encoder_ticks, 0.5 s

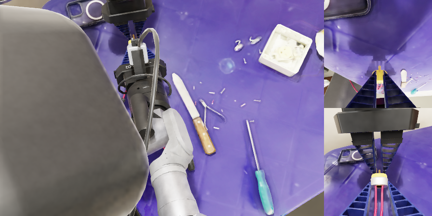R joints -37 -8 81 -62 -7 2 -63, 240 216 65, 22 85 -48, 96 -27 -4, 34. L joints -10 36 -9 -82 63 84 15, 249 245 65, -12 -39 -91, 95 -30 1, 14. Camera 154 -84 1028, 7 14 -99, 88 -47 0
1628,1956,2971,1338,1974,2073,1326,34,1929,2463,1941,1111,2762,3008,2220,14

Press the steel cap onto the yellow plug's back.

1642,1939,2965,1320,1982,2057,1320,50,1930,2459,1934,1107,2769,3012,2217,0
